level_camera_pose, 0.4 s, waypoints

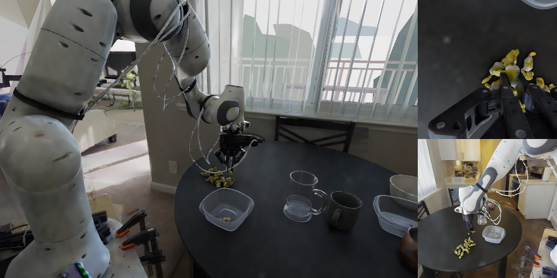R 86 494 820, -2 100 -1, -100 -2 -8, 14. Camera 584, 0 40 92, 100 0 0
R521624455498600499400498492014

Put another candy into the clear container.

R515622419499600500400499496000
